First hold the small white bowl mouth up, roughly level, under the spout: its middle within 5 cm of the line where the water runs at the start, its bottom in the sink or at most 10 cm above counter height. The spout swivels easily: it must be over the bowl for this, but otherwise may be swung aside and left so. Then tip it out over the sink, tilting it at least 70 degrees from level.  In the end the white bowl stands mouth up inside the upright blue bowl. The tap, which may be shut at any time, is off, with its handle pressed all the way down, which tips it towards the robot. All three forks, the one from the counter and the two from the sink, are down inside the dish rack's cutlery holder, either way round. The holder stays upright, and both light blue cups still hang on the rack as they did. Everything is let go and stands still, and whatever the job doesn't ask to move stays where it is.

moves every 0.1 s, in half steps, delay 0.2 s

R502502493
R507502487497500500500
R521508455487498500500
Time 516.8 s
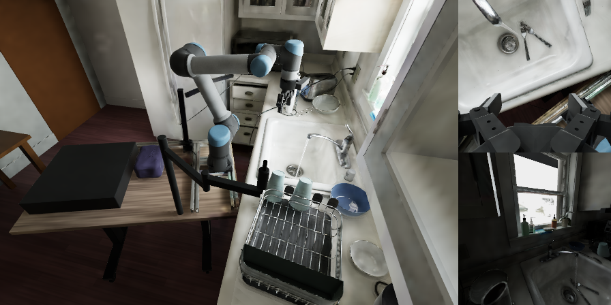C541 R570644494502600500441501419085

R532512428480496501500
R549518394473494501500
R555522379471494502500
R559524369467494503500
R559524369467492503500
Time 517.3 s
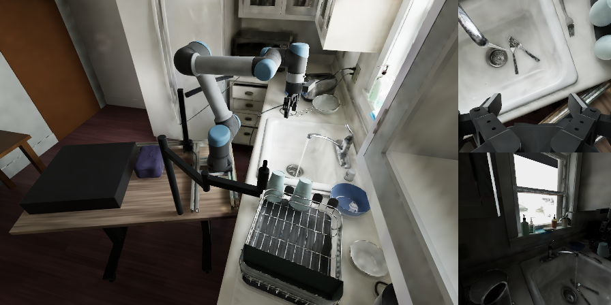C541 R577645480502599487443491418085

R559524369467492503500
R559526369467492503500
R556526371468494502500
R555524374468494502500
R544522395474496503500
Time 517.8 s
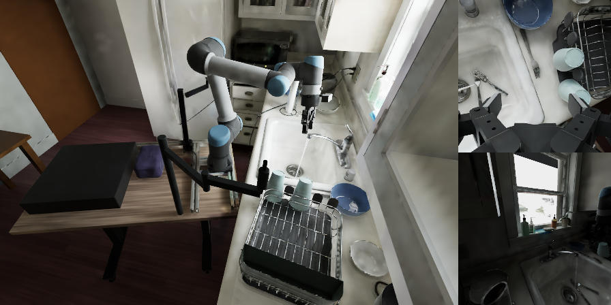C541 R592650447503591459448467421085

R537520414480496503500
R520514451488498502500
R510510471494498502500
R501506492
R499508496
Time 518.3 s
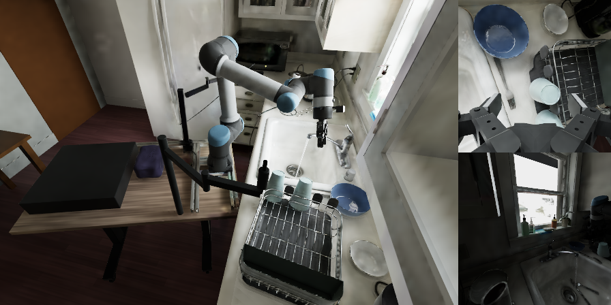C541 R600652431504585447451455425085

R499506498
R499506498
R497506500
R497504500
R499504498
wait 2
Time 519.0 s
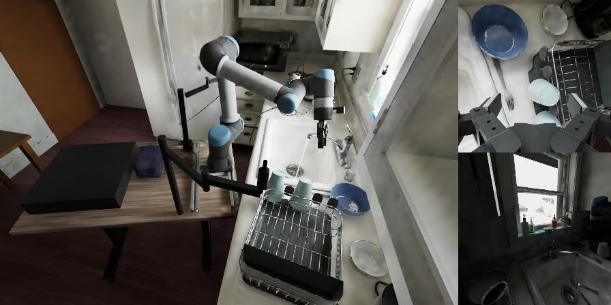C541 R600653430504584446451455425085

hold
hold
R501504492500498500460
R504506486500496503460
R518518452501486507460
R533530425503478513460
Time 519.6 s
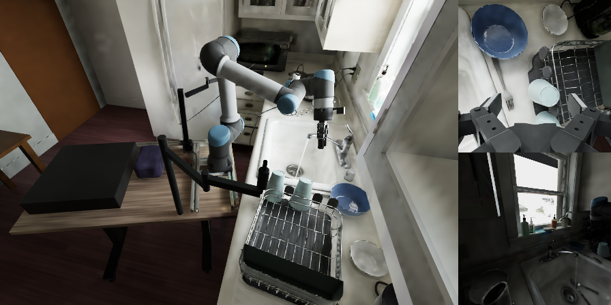C541 R600654429504584446452455425077

R545542390504470517471
R552546379505466519481
R556548368503462520490
R556548368502462519500
R556550371502464519500
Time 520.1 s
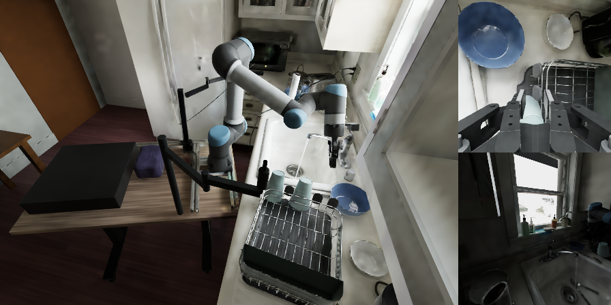C541 R610663406504586450476452416025

R553552374504464517500
R550560386504470515500
R547566399503474513500
R540578422502484509500
R536586436499490506500
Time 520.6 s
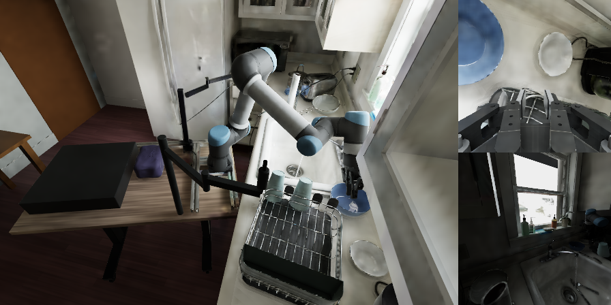C541 R620674381505588453503453412025

R528590452
R529586459
R520568471
R517554476
R509530485
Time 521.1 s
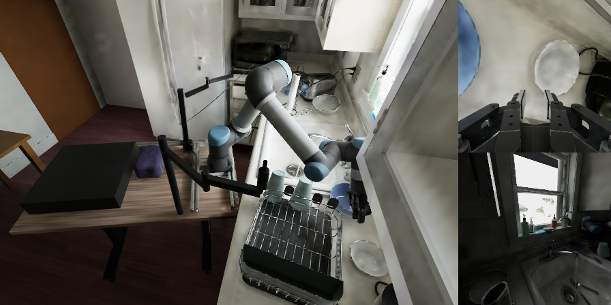C541 R627693369505588453510453412025

R508518491
R505504496
R503502498
hold
hold
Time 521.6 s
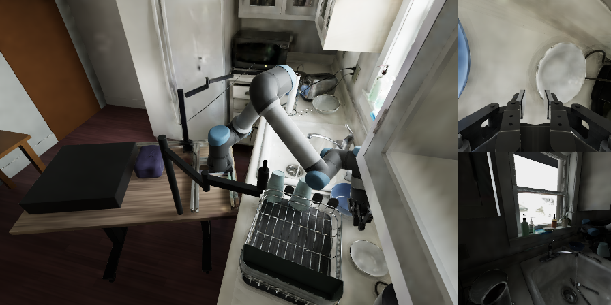C541 R628699366505588453510453412025

R505504496
R505510493
R509530483
R513548472
R515560465
R513558464
R508550471
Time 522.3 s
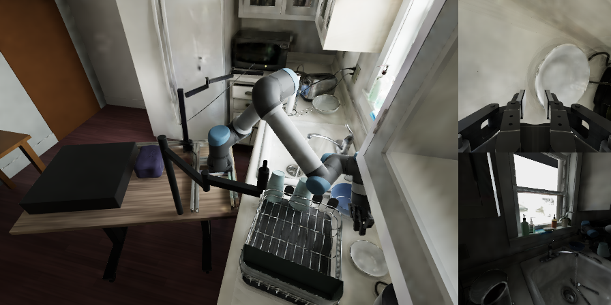C541 R630705363505588453510453412025

R506542475
R503526485
R504516489
R502504496500500500475
R503502498500500500475
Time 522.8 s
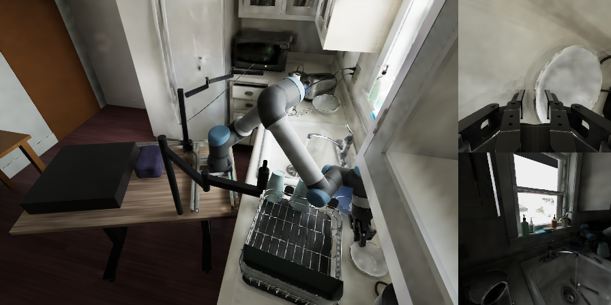C541 R631715357505588453510453412025

R502500499500500500475
R502498499500500500491
R501502502502500499493
R501502502502500499493
R493478503504502505493
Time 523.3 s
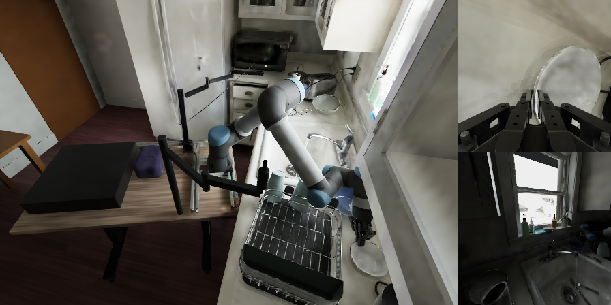C541 R632715357505588453510453412007

R485454507506504511493
R479410522505504509493
R480382536
R482360551498498497494
R482360558496496495494
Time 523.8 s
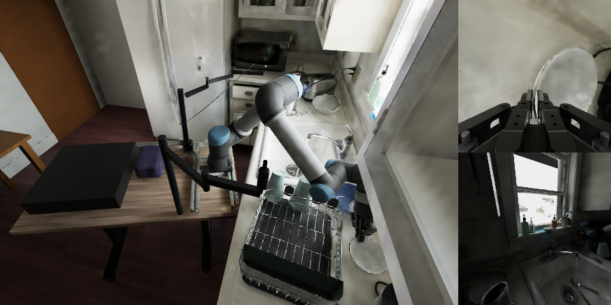C541 R629706359500590456510456411006

R482374571495496494494
R482388581495496494494
R481418602495496494494
R481438617493496495494
R481464636493498498494
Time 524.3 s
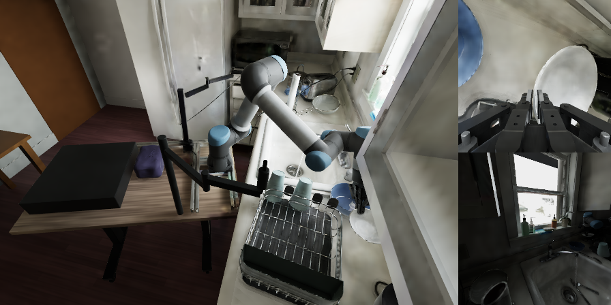C541 R624679373504588453510453412006

R481474643492498499494
R481482649492498499494
R479484647490496497494
R478486646492496496494
R475488645493494498494
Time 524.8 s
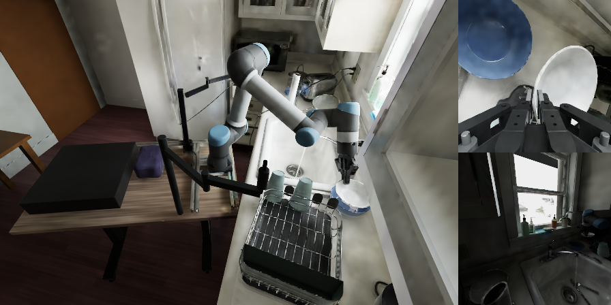C541 R618672406506585448511448415006

R469496640493492498494
R462506635493488498494
R449524625496480498494
R441534619496474498494
R428550609497468500494
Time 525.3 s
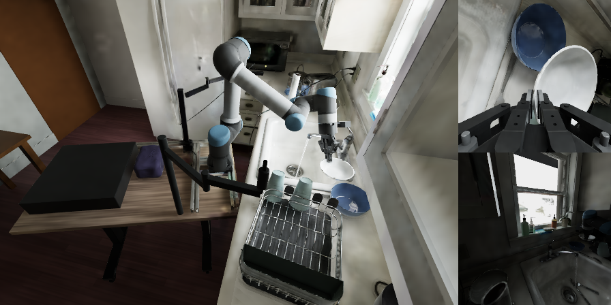C541 R612673434510583445516444419006

R423556602499464498494
R417564597500462500494
R417566597500460497494
R421566599499462498494
R427564597499462498494
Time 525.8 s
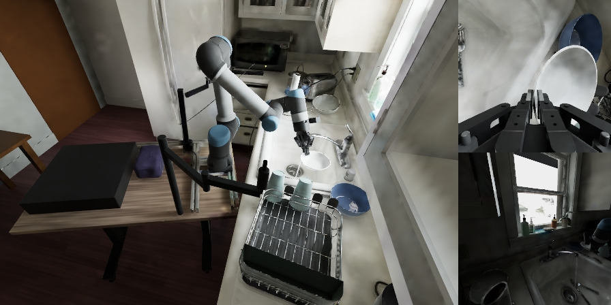C541 R593687460526582449538443427006

R451556596500470500494
R471550595500476500494
R506538595500486500494
R525532592500492500494
R547526591500500500494
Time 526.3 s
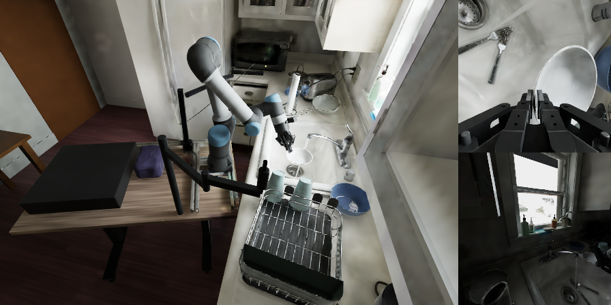C541 R583699479536582456552443437006

R554522590
R556520583499504498494
R551516574
R541514557502504499494
R532510546
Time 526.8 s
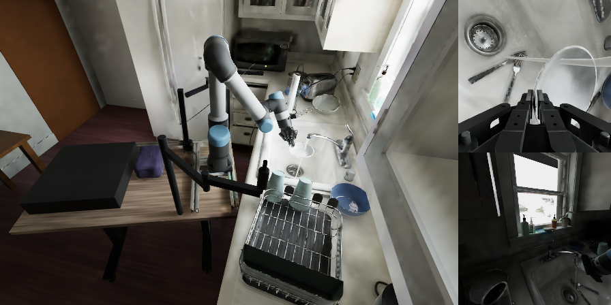C541 R593705498536582455552443437006

R517506528
R509502518
R502498506
R504498505
hold
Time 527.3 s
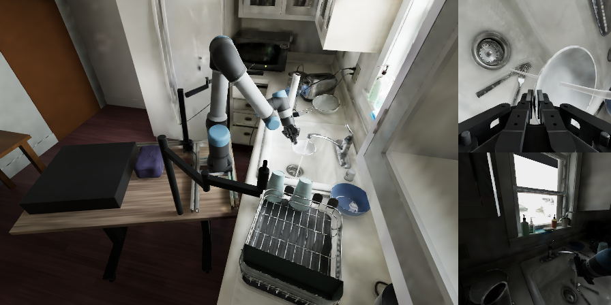C541 R598707505535582455551443436006

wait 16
R496500501500502500494
R493500501501504502494
R464496503516516510494
R438492503529528518494
R423488500544538523494
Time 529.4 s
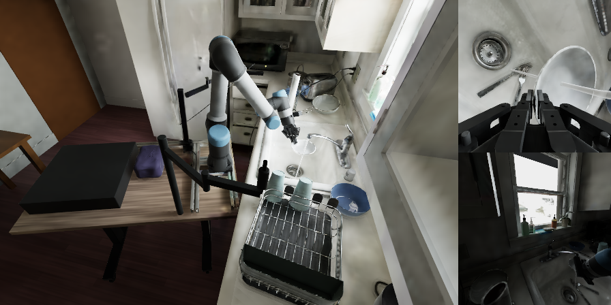C541 R597707506534583456551444434006

R429488495550538524494
R453488483560530524494
R476490473567522523494
R495490465570516521494
R497490464570516521494
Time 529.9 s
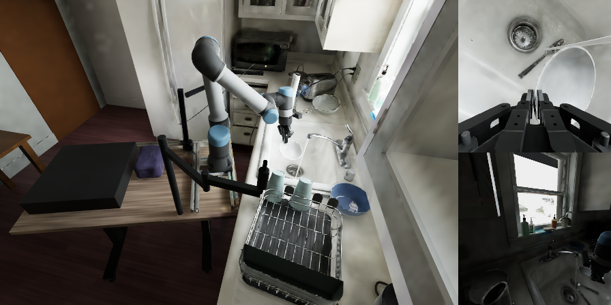C541 R583704504507599490537488408006

R500488464570516521494
R498488463573516521494
R501488463573514521494
R500488462572514519494
R503488465566514519494
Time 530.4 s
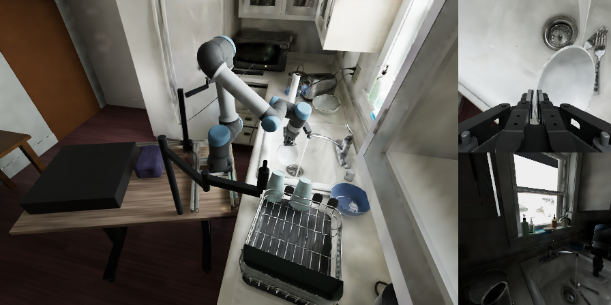C541 R582702498493592540525540412006

R501490466563514518494
R501494476544510513494
R500498484526506507494
R501500494507502502494
R500502497
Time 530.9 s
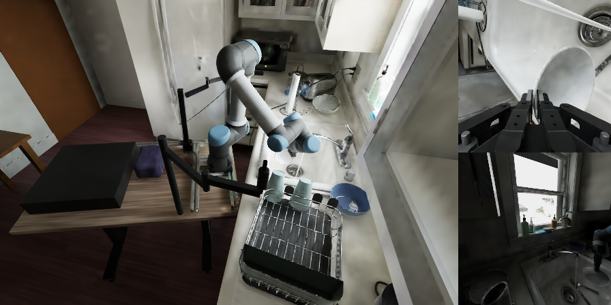C541 R582699491488562577510578439006

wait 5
R502496496497502500494
R504492492492502499494
R513470477469504497494
R520454464449504494494
R528432449430506492494
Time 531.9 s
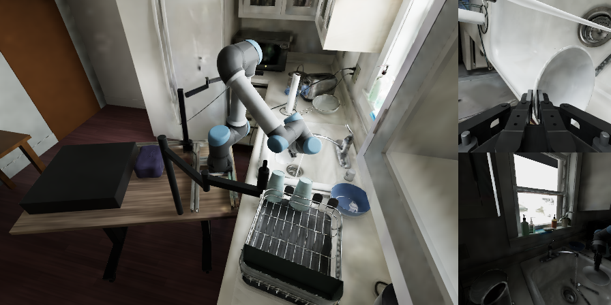C541 R583698490489564576509577436006

R533426443424506492494
R544424434423506490494
R552432430427506492494
R568448422435504493494
R582458417444504494494
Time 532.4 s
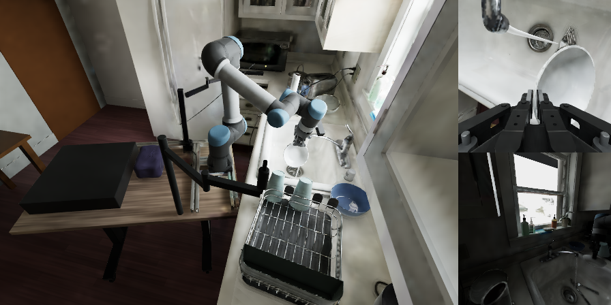C541 R590684477496594533508533406006

R599474406452504495494
R606482402459504497494
R613490397460504498494
R614490399462504497494
R611494399462504497494
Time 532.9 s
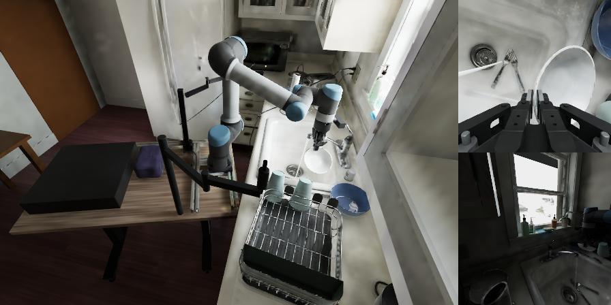C541 R610677456500600493505493400006

R605498401465502497494
R587510407473502498494
R571520415479502499494
R547536424489502499494
R532544428493500501494
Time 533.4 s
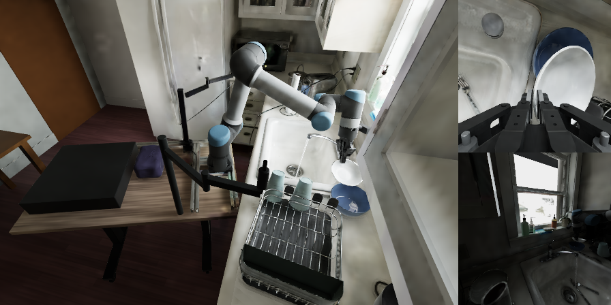C541 R633678434501594467503467406006

R517546438
R513540449
R507526467
R505514481
R503502490
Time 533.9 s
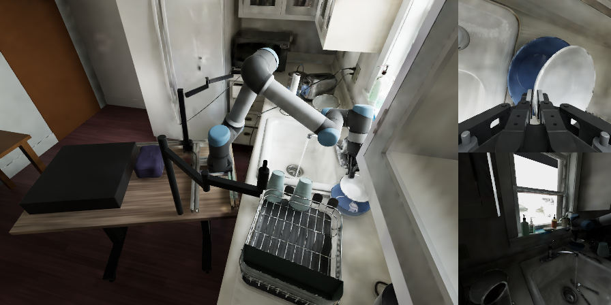C541 R638687420501593463502463407006

R502500496
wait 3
R502502499
R502508499502500499494
R500526500507500499494
R501544502513500500494
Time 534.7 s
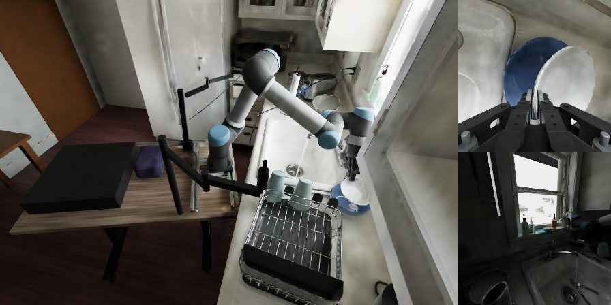C541 R639689418501593463502463407006

R500556503516500500494
R500558503514500502494
R498552501508500501494
R500546500
R497538500
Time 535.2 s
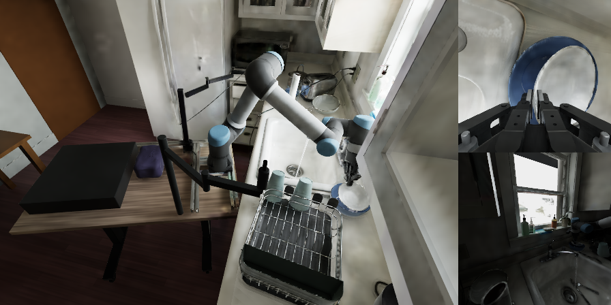C541 R639698419501596472502472404006

R497534500
R497522500
R499514498
R497506500
R497506500
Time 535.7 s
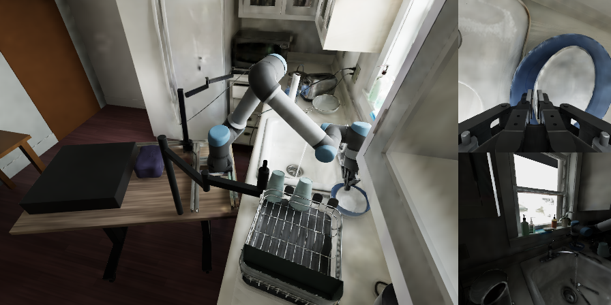C541 R639705419501596472502472404006

R498504501
hold
hold
R497502500501500502514
R499500498503500500513
R500500497502500499513
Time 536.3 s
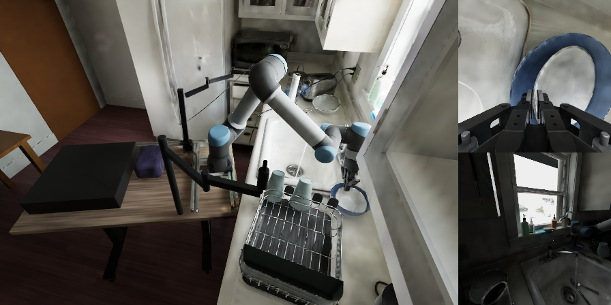C541 R639706419501596473502473404006

R501498494
R501494494
R499490493
R500470503
R499450508
